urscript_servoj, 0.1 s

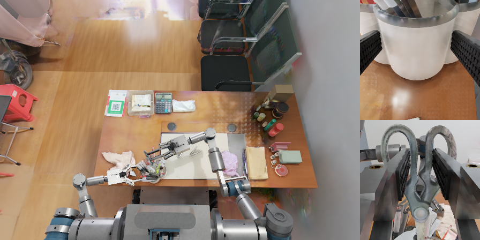R joints 134 -100 -94 -40 84 103 -95, 339 122 263, -39 92 0, 92 39 -1, 25. L joints -74 -102 66 -112 -66 101 92, 298 182 51, 25 -91 -34, -96 -27 0, 73. Camera 55 -37 1365, 41 0 -91, 1 -100 0
servoj([2.3375, -1.7515, -1.6383, -0.6992, 1.4681, 1.7941, -1.6541]) # right
rq_move(187) # right
servoj([-1.2892, -1.7797, 1.1545, -1.9510, -1.1572, 1.7619, 1.6013]) # left
rq_move(54) # left

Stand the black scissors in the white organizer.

servoj([2.3345, -1.7482, -1.6822, -0.6866, 1.5025, 1.7704, -1.6644]) # right
rq_move(255) # right
rq_move(104) # left
